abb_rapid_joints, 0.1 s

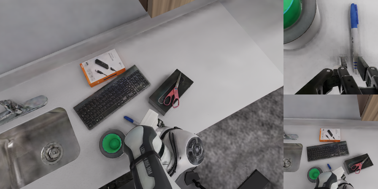R joints 11 -12 -44 -161 47 160 73, 364 -182 24, 38 22 -90, 50 -86 0, 21. Camera 302 -132 776, 28 -15 -95, -48 -88 0
MoveAbsJ [10.9,-12.3,-43.8,-161.3,46.7,159.7,73.5], vmax, fine, tool0;
g_MoveTo 21.3;

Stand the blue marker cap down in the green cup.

MoveAbsJ [13.0,-10.4,-44.9,-160.5,50.7,159.9,70.5], vmax, fine, tool0;
g_MoveTo 30.0;
